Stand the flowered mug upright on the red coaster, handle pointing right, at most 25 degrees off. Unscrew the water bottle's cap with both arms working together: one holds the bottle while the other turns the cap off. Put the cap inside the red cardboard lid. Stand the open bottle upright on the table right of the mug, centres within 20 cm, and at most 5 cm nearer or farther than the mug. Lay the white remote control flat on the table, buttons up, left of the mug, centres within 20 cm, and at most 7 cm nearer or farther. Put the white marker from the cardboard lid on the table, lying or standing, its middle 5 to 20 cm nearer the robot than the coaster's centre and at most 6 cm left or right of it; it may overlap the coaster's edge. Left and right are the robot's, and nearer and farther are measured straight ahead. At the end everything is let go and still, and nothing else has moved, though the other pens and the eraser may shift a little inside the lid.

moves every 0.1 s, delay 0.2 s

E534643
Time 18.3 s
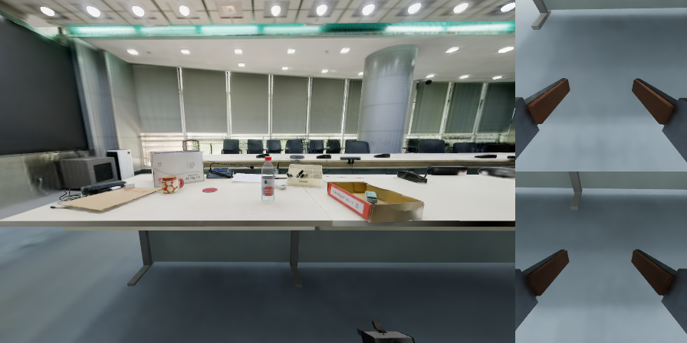C511 R616706403501567575600499500074e620669263 L382715388500566576600502499074e376671246 E501517

E534643
E512596
E501525
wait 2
R502494494 L495493499499500500500
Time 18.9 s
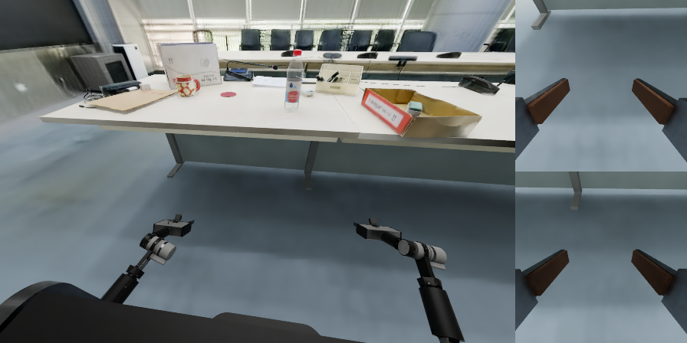C540 R634701383509567574599499488074e622664242 L399710395508566575599502488074e375666256 E507540

R504489488 L489486498497500500500
R507482479 L482477498495500501500
R509475472 L477469498494500501500
R512470468 L472461498493500501500
R513467465501500500500 L469458498492500501500
R513466464 L469457499493500501500
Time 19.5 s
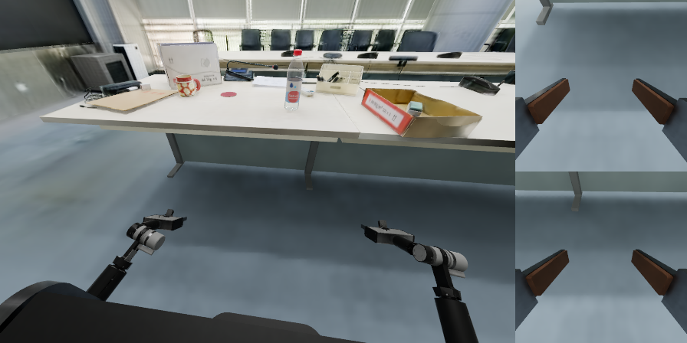C540 R639687368509566574599500488074e627664233 L387694392507575565599501488074e363662265 E507540

R513467463 L468456498493500501500
R513467464 L468456498493500501500
R513466464501500500500 L467456498493500501500
R513466463 L468456498492500501500
R513467463 L468456498492500501500
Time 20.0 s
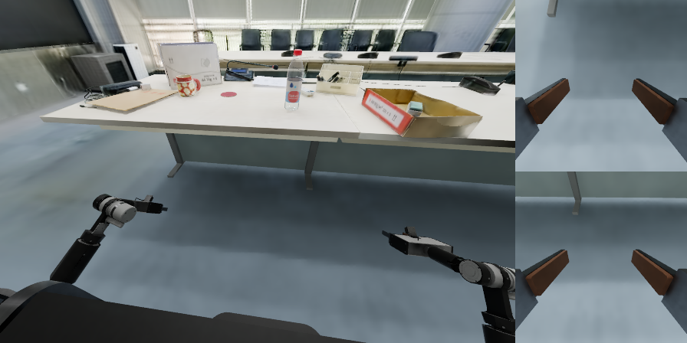C540 R645667348509566575599500489075e636662220 L369671390506585552599500488074e348652282 E507540

R513466468501501499500 L469455498493500501500
R511465471 L470455497493500501500e485473533
R508464476 L471454497494500501500e489467526
R509465484500497502500 L472454496494500501500
R508480488499499498500 L484472498496500501500
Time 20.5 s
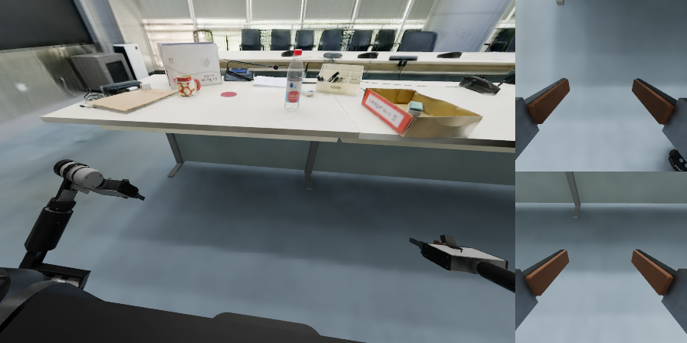C540 R650651334508564576599503488075e649655211 L354651387505592540599500488074e338639295 E507540

R500493495501503498500e529450479 L497492501
R500483495500500500492e532448485 L488479495496500500494
R502483494499500498492 L488478495496500500494
R502477495500500500500 L485471497497500501500e499470505
R499482495499500500500 L489479496497500500500e502475501
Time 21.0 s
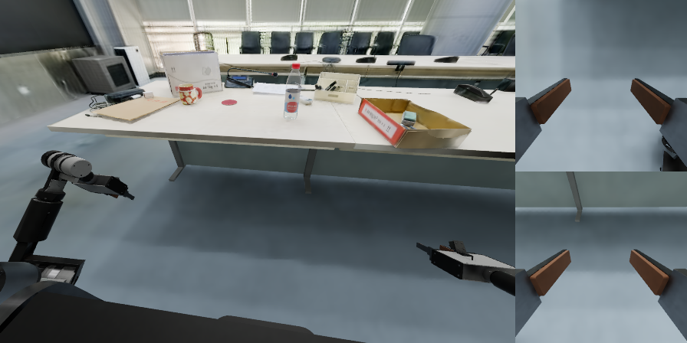C540 R652655330509564576599500488068e671641200 L347652386504594534599500488070e334635298 E507540

R501476497500501498493 L487471497497500500500
R501465499500498502493 L478458490493500501500
R500476498500502499500 L486471497497500501500
R500477500500501500494 L487471497497500500493
R498481498500501499494 L490478494497500500493
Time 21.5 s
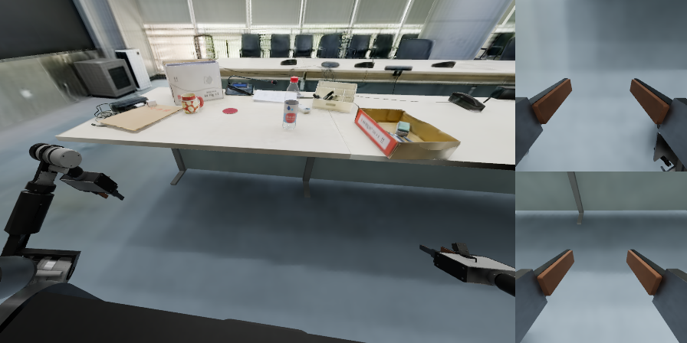C540 R652655328508565576599501489060e670641198 L338649382503597525599500487067e331631300 E507540

R501475500501500499500 L487471496497500501500
R498481498500501500500 L490478494497500500500e501474501
R500475499500502499493 L488470495498500500494e499471503
R500465500499498502493 L482457489494500501494
R500475499500501498500 L488471496497500501500
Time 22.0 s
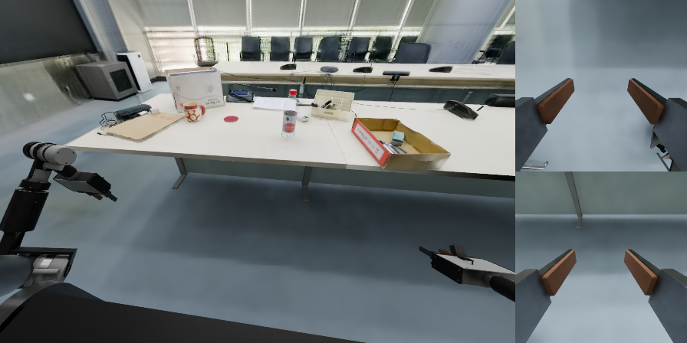C540 R652656328508565576599501489053e668642197 L332648379503598519599500487060e329629300 E507540

R500476500500500499493e502472499 L489471495498500500494
R498480498500501499494 L492477493497500500494
R501475500501500500500 L489470495497500501500
R498481498500501500500 L492477494
R501476500500501499493 L490470494498500500493
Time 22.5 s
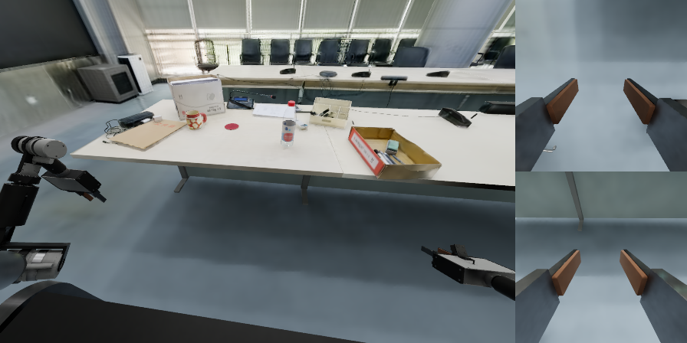C540 R652655328507564576599502490046e669641197 L326645375501599512599500487053e325625301 E507540

R498480499499500500493 L492478493498500500493
R501475500500500500500 L490471494498500500500
R499480499500501500500 L493477493
R501476500500500500494 L491470494498500501493
R499481499500500500494 L493477494497500501494
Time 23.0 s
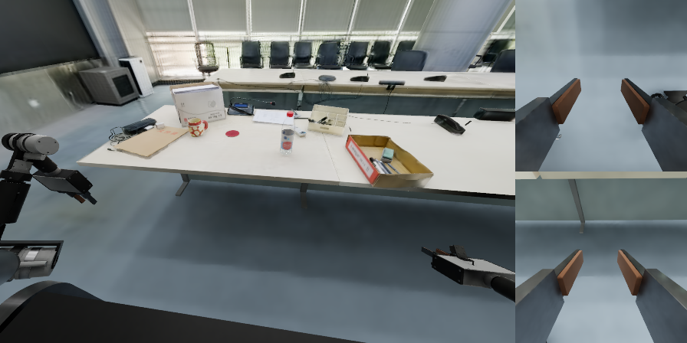C540 R652657327509565576599501488039e668642196 L321644371501600508599500487045e322622301 E507540

R501476500500500500500 L490470494498500500500
R498481499500500500500 L492478493
R500478500500501499494 L492475495498500501494
R500471500500499501494 L489465490496500501494
R500479500501500499500 L492476495
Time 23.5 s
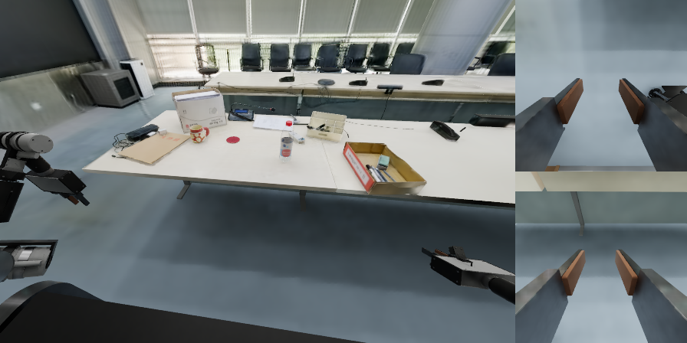C540 R652658327509565576599501488032e667643195 L317642368500600503599500487039e320620300 E507540

R500487498 L495485497499500500500
R499485499 L495483495
R500490500 L497488498
R500497500 L499497500
hold
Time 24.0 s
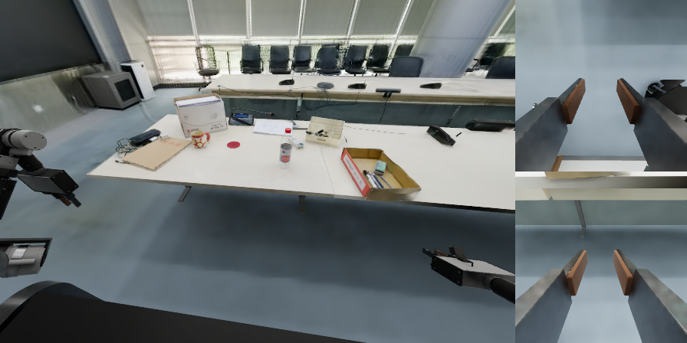C540 R652657327508564576599501489030e667642195 L313640366500600501599500487037e318617300 E507540

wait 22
R500500500500500500500 L498500500499501500500e497496500
L493500498498502500500e490490495
L486501496498504500500e481483487
L480501493498505500500e473474481
L476500490497505500500e468465477
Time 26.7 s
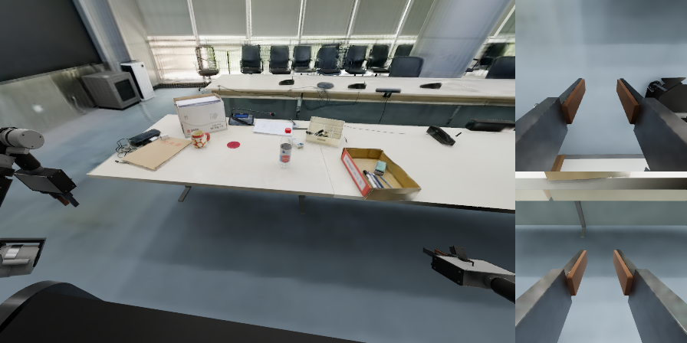C540 R652657327508564576599501489030e667642195 L310640365500600499599499483037e313611296 E507540

L472498487496505500500e467455475
L471495485495504499500e468446475
L471492484495503498500e472438476
L471487485497501498500e478433478
L472482487498499499500e485429482
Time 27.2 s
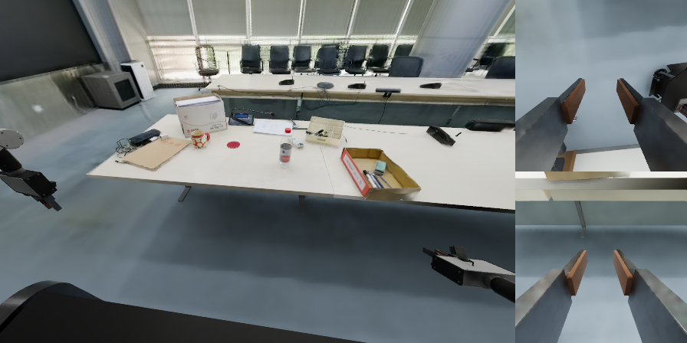C540 R652657327508564576599501489030e667642195 L295638358504600492596494474037e298582284 E507540

L474478491499497500500e493427488
L476475496500496501500e501429494
L478472501502495502500e507433499
L480471506503495503500e512439503
L483473508503496504500e515449506
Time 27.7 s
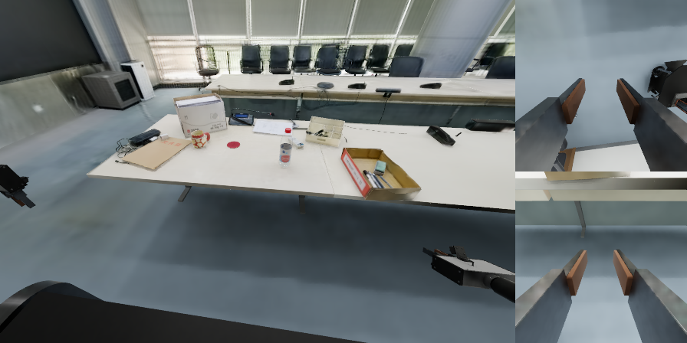C540 R652657327508564576599501489030e667642195 L283625357505600495598495480037e295548279 E507540

L487477509503496504500e515459507
L490482508503497503500e512471506
L494489504e507484503
L498496501e503494502
hold
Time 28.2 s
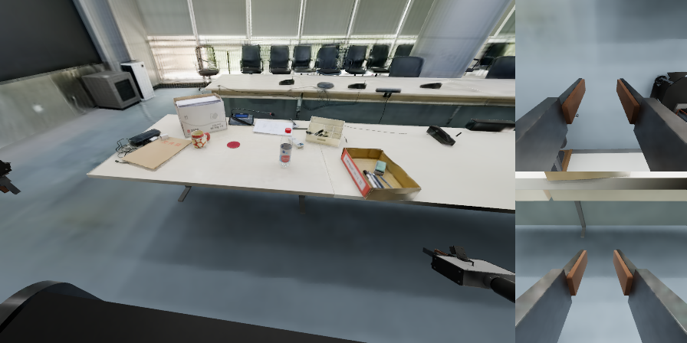C540 R652657327508564576599501489030e667642195 L278616361500600500599500485037e300529281 E507540

hold
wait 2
R501498500e503498500
R503496499e509492498
R506492498500499501500e518483495
R509488497500499502500e526474493
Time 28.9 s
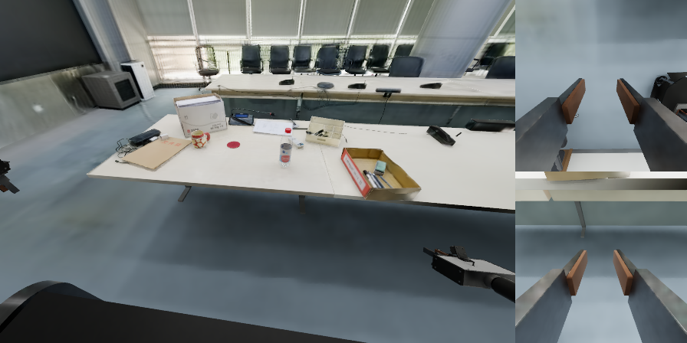C540 R653655327507564576599501489030e672637195 L278616361500600500599500485037e301528281 E507540

R511485497500499503500e531465492
R511482496500498503500e535457492
R511478496500498504500e538448493
R509475496499499505500e539440497
R506473496497499505500e537433502
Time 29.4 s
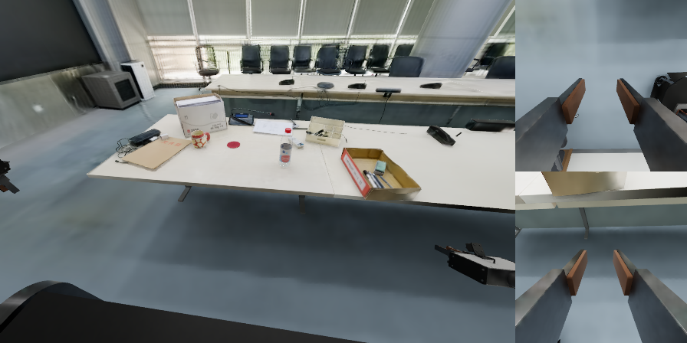C540 R658645325500564577599509492030e688615193 L278616361500600500599500485037e301528281 E507540

R502470498497498505500e534426506
R499468500497499506500e529420509
R495468500495500507500e523417514
R489468502494500507500e516416519
R485467505495500507500e508414523
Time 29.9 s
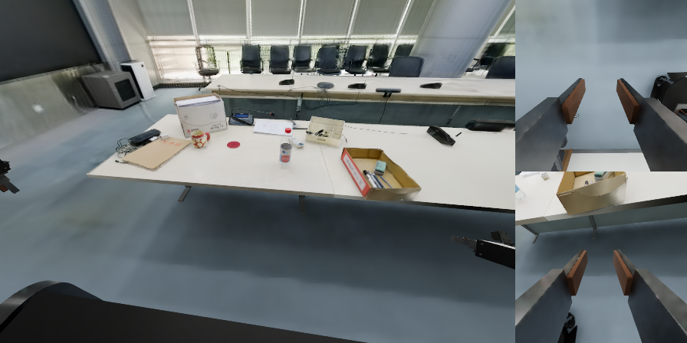C540 R656627325490568572597523493030e702575198 L278616361500600500599500485037e301528281 E507540

R479475503493500508500e502420527
R479471507494502507500e494423529
R475476507493502507500e489429533
R473480508493502506500e484437533
R474484508494503505500e481444532
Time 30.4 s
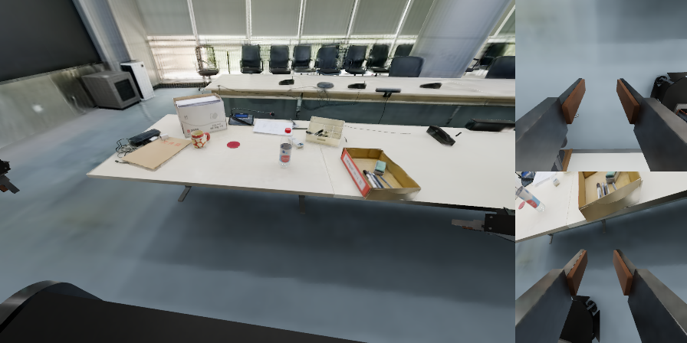C540 R643612329480574564592537486030e702535212 L278616361500600500599500485037e301528281 E507540

R474487507495503505500e480452529
R477490506495502504500e481462525
R481493505496502503500e483470521
R486496503497502502500e487479515
R492498501e492489509
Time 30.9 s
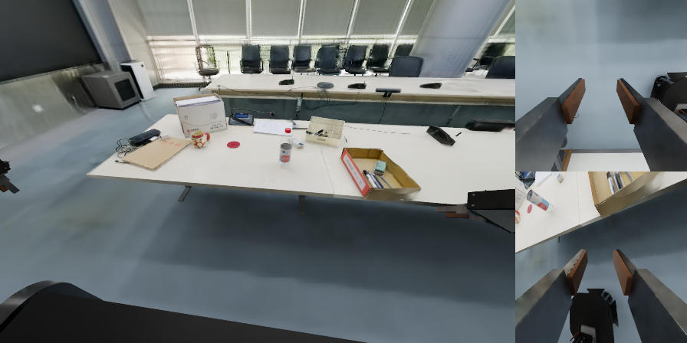C540 R630606332477578559588543478030e694513225 L278616361500600500599500485037e301528281 E507540

R497499501e497496503
hold
hold
hold
hold
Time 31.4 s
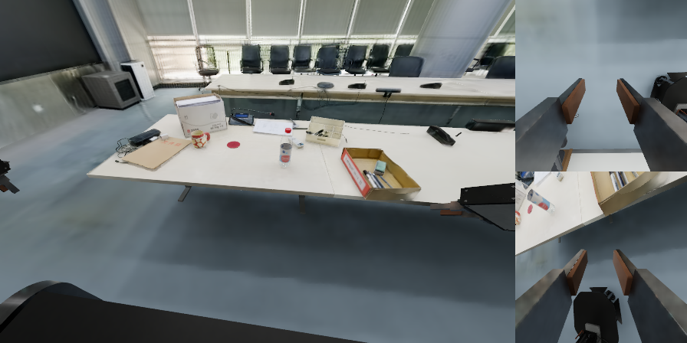C540 R629606333476578558587543478030e692509229 L278616361500600500599500485037e302528283 E507540

B504498498
B509496496
B513493495
B516491495
B518490494
B518490494
B518490494
B518490494
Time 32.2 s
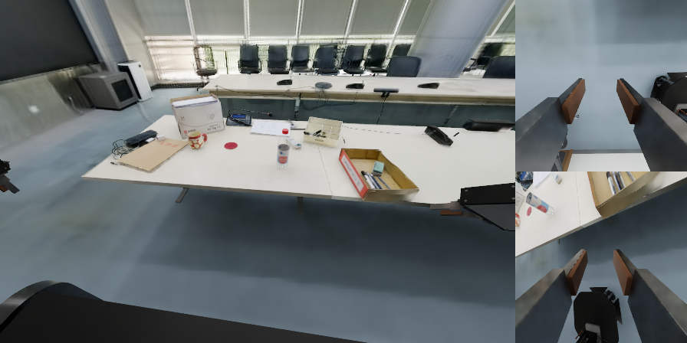C540 R629606333477578558587543478030e691509228 L278616361500600500599500485037e301528281 E507540

B518490493
B518490494
B519490494
B519490494
B519490494
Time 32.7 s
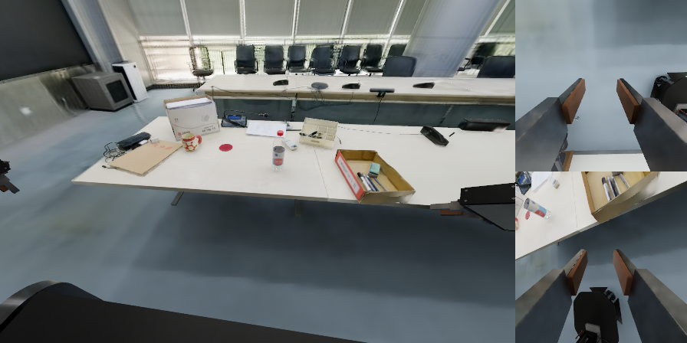C540 R629606333477578558587543478030e691509228 L278616361500600500599500485037e301528282 E507540

B518490493
B518490493
B518491494
B518491494
B518490494
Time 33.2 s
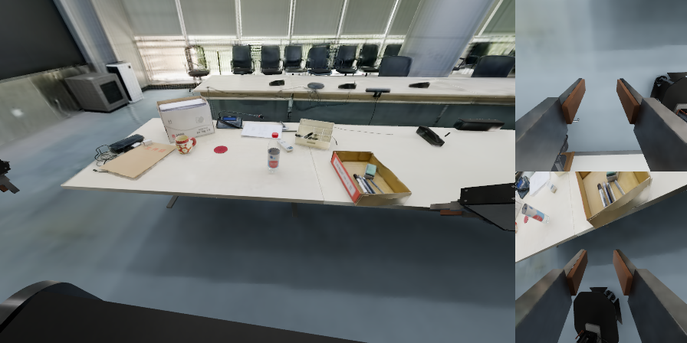C540 R629606333477578558587543478030e691509228 L278616361500600500599500485037e301528281 E507540

B518490494
B519490493
B519490493
B519490493
B518490494
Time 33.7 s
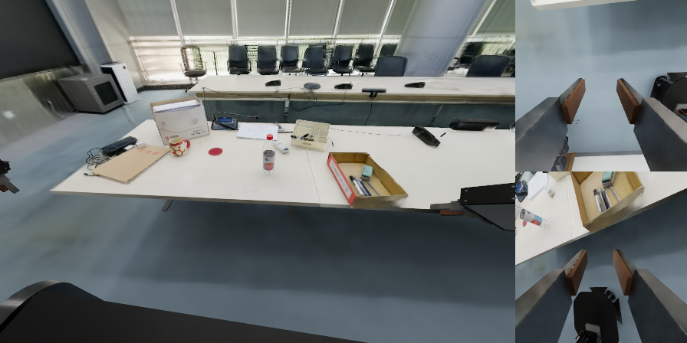C540 R629606333477578558587543478030e691509228 L278616361500600500599500485037e301528281 E507540

B518490494
B518490494
B518490494
B518490494
B518491494
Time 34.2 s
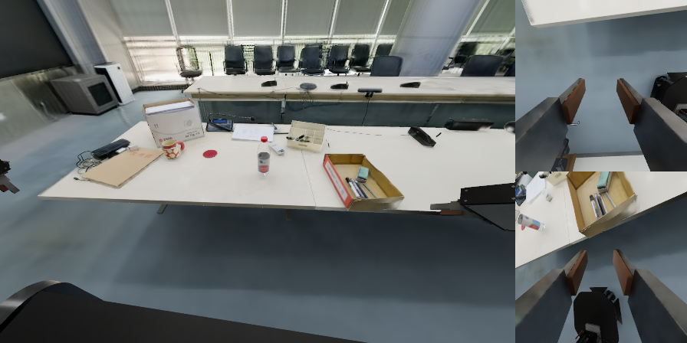C540 R629606333477578558587543478030e691509228 L278616361500600500599500485037e301528282 E507540

B519491493
B519491493
B519490494
B519490494
B518490494
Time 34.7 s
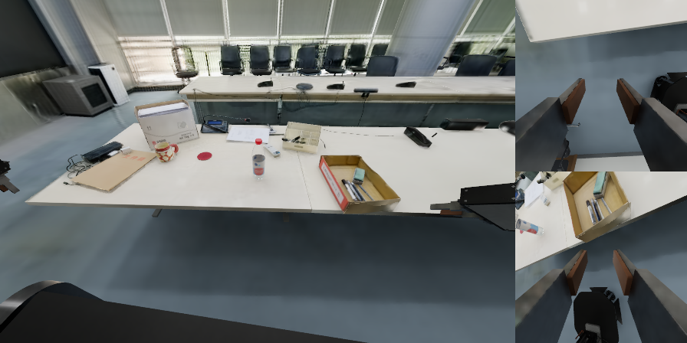C540 R629606333477578558587543478030e691509228 L278616361500600500599500485037e301528281 E507540

B518490494
B518490493
B518490493
B518490494
B518490494
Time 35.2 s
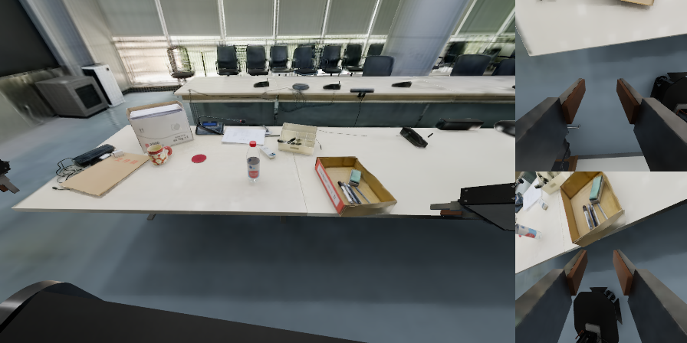C540 R629606333477578558587543478030e691509229 L278616361500600500599500485037e301528281 E507540

B518490494
B519490494
B519491494
B519491494
B518491493
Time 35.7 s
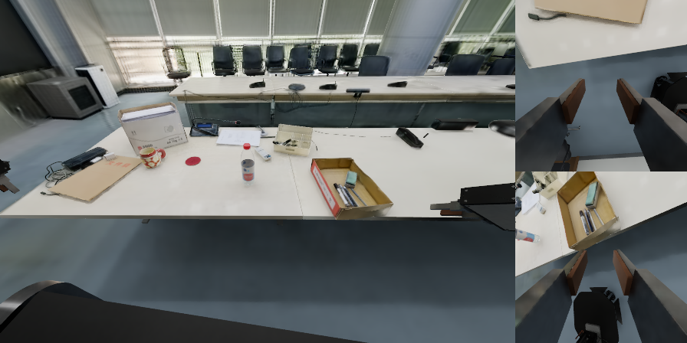C540 R629606333477578558587543478030e691509228 L278616361500600500599500485037e301528281 E507540

B518490493
B518490494
B518490494
B518490494
B518490494
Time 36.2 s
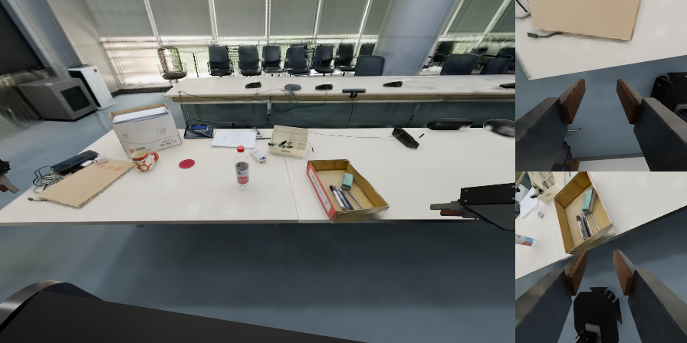C540 R629606333477578558587543478030e691509228 L278616361500600500599500485037e301528282 E507540

B519490494
B519491494
B519491493
B519491493
B518490494
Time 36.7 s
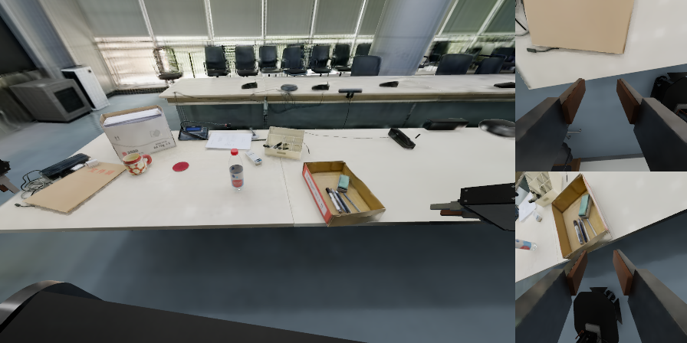C540 R629606333477578558587543478030e691509228 L278616361500600500599500485037e301528281 E507540

B518490494
B518490494
B518490494
B518490494
B518490493
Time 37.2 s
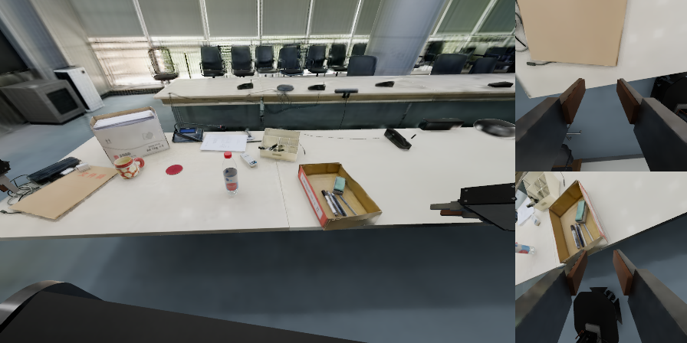C540 R629606333477578558587543478030e691509228 L278616361500600500599500485037e301528282 E507540

B519491493
B519491494
B519491494
B518490494
B518490494
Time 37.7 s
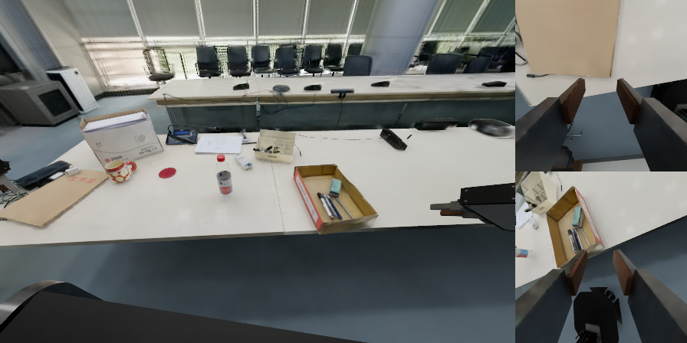C540 R629606333477578558587543478030e691509228 L278616361500600500599500485037e301528281 E507540

B518490493
B518490494
B518491494
B518491494
B519491494
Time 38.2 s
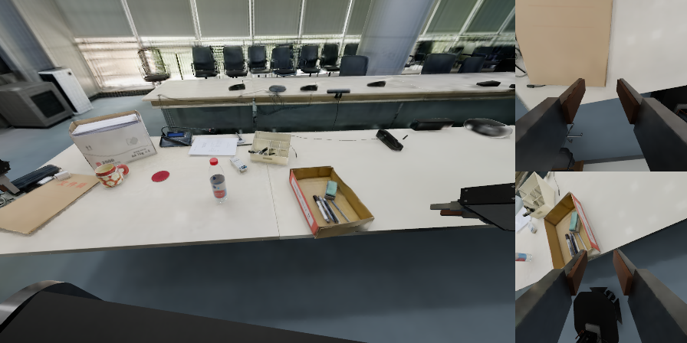C540 R629606333477578558587543478030e691509228 L278616361500600500599500485037e301528282 E507540

B519491493
B519490493
B519490494
B518490494
B518490494
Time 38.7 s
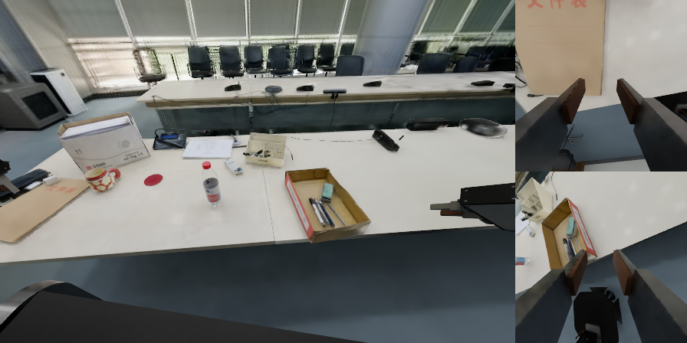C540 R629606333477578558587543478030e691509228 L278616361500600500599500485037e301528281 E507540

B518491494
B518491494
B518491493
B518490493
B519490493
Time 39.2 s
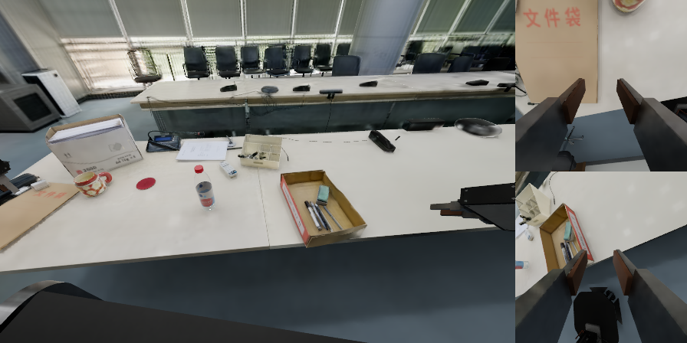C540 R629606333477578558587543478030e691509228 L278616361500600500599500485037e301528282 E507540

B519490494
B519490494
B519491494
B518491494
B518491494
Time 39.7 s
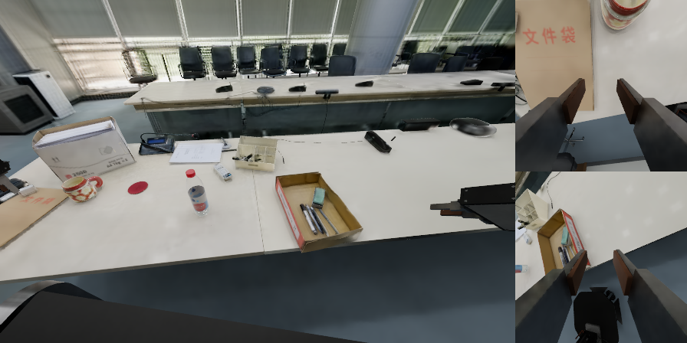C540 R629606333477578558587543478030e691509228 L278616361500600500599500485037e301528281 E507540

B518491494
B518490494
B518490493
B519490493
B519491494
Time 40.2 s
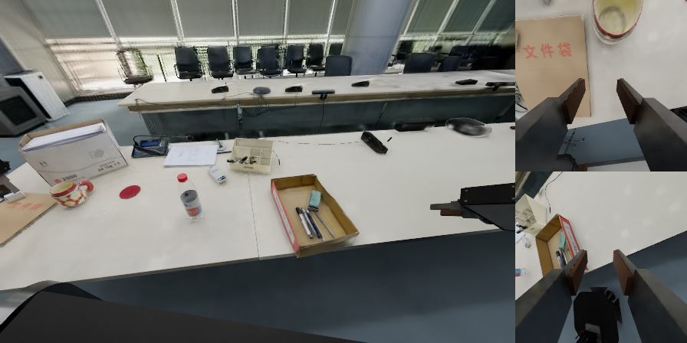C540 R629606333477578558587543478030e691509228 L278616361500600500599500485037e301528282 E507540

B519491494
B518491494
B518490494
B518490494
B518490493
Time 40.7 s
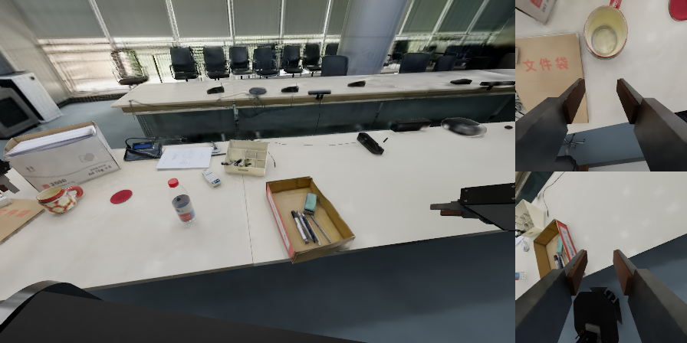C540 R629606333477578558587543478030e691509228 L278616361500600500599500485037e301528282 E507540

B519491493
B519491494
B519491494
B518491494
B518490494
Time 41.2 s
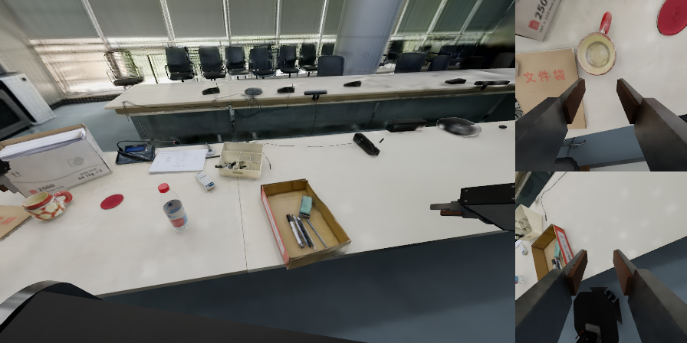C540 R629606333477578558587543478030e691509228 L278616361500600500599500485037e301528281 E507540

B518490493
B514493495
B510495497
B506498498
hold
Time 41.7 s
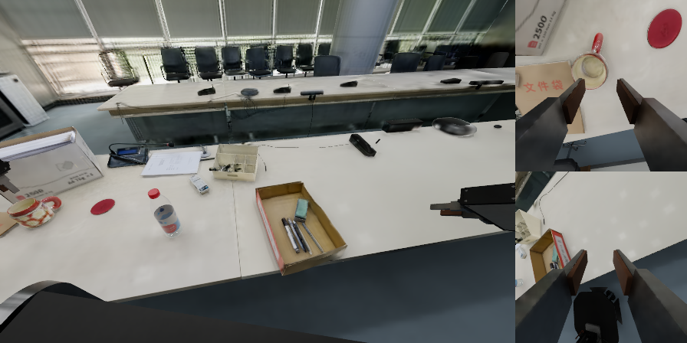C540 R629606333477578558587543478030e691509228 L278616361500600500599500485037e300528281 E507540

hold
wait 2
L501505499
L502510498500498500500
L502511498500497500500
L502511498500498500500
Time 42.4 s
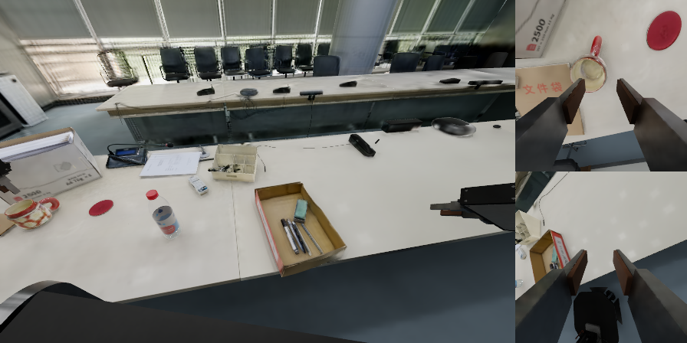C540 R629606333477578558587543478030e691509228 L278618361500600500599500487037e301529281 E507540

L502512498500498500500
L502512498500497500500
L502512497
L502512497500498500500
L502511498500497500500
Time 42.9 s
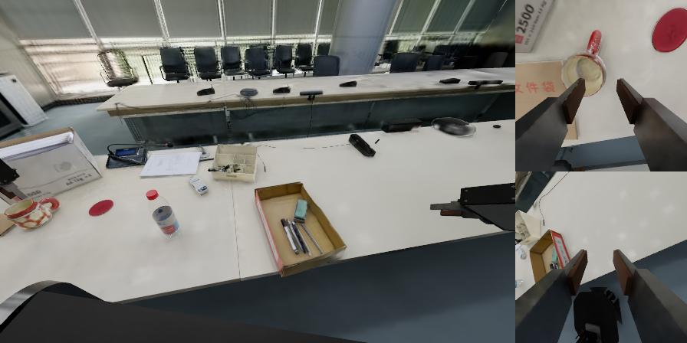C540 R629606333477578558587543478030e691509228 L279625359500600500600500491037e300530281 E507540

L502512498
L502512498500498500500
L502512498
L501512499
L501512499
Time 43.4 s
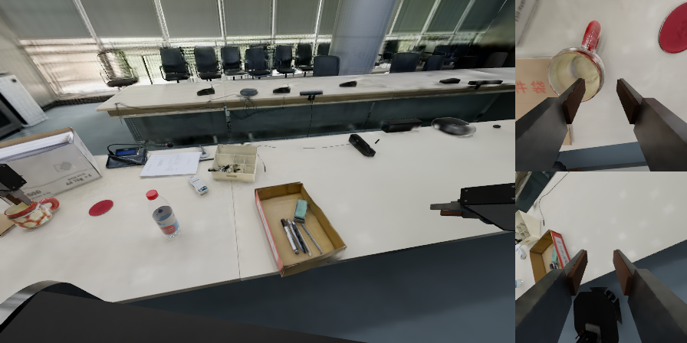C540 R629606333477578558587543478030e691509228 L280631358500600500600500495037e299531280 E507540

L501507499
L500506500
L500509500
L500507500
L500506500
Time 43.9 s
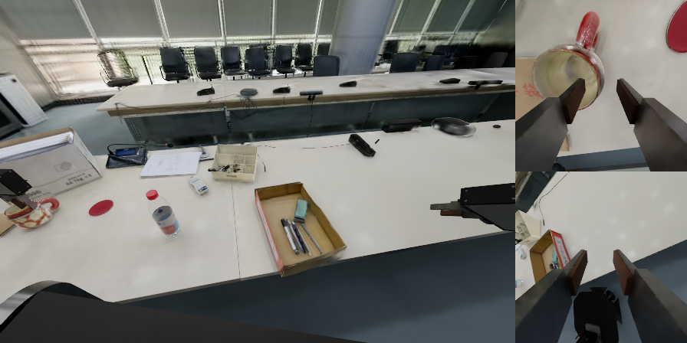C540 R629606333477578558587543478030e691509228 L280637358500600500600500495037e298533281 E507540

L500507500
L500504500500499500463
L500501500500499500463
L500500500500500500488
L500500500500500500492
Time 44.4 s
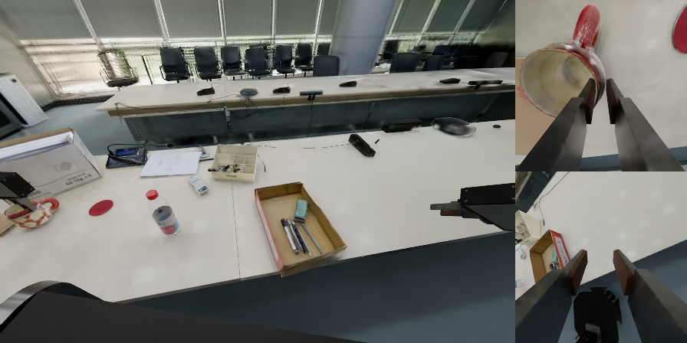C540 R629606333477578558587543478030e691509228 L280639358500600500600500495009e298534281 E507540

L500500500500500500492
L500500500500500500492
L500492500
L500483500
L500480500
L500481501
L500490501
